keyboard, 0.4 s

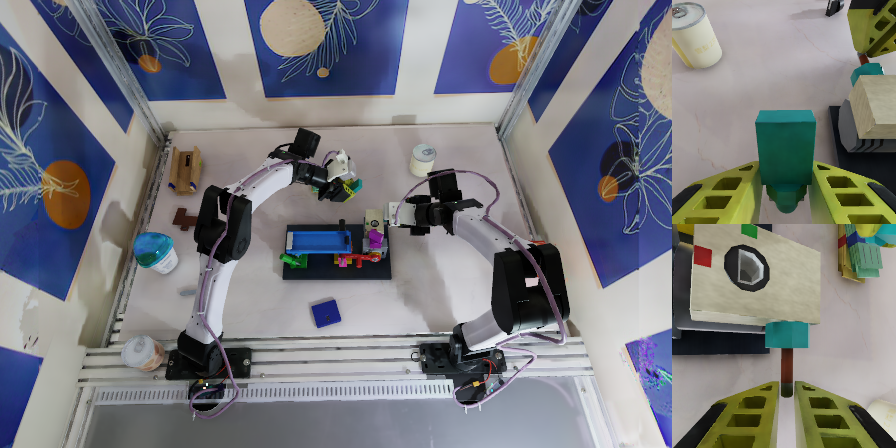R 155 854 523, -49 76 42, 0 -49 87, 7. L 27 847 607, 83 56 0, 0 -1 -100, 25. Camera 949, -2 86 51, 100 2 0

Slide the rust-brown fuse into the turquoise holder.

R> a4 x7 L> x25
